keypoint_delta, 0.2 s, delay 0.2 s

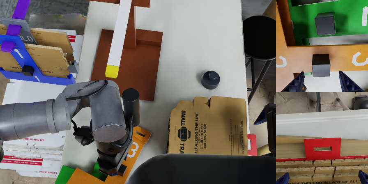R 334 757 145, -9 100 1, -11 0 -99, 95. L -52 804 82, 1 96 -29, 43 26 87, 49. Camera 891, 0 93 36, 100 0 0

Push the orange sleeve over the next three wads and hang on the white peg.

R500500500501500505499500496 L500514496504501502499498494
